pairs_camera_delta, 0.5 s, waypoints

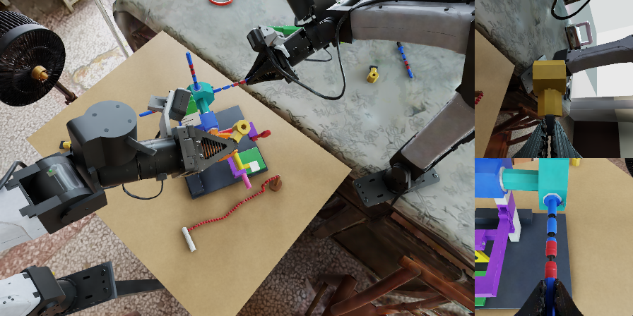R 30 -175 653, -80 46 37, -35 -88 33, 7. L -17 -19 485, 90 -17 41, 39 -16 -91, 5. Camera 709, -2 -37 -93

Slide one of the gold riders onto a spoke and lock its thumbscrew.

R: position x=+0 y=+0 z=+0 rotation rx=+0.1 ry=+0.4 rz=+0.2 grip=-3 | L: position x=-42 y=-107 z=-53 rotation rx=-5.0 ry=+18.5 rz=-8.0 grip=-5
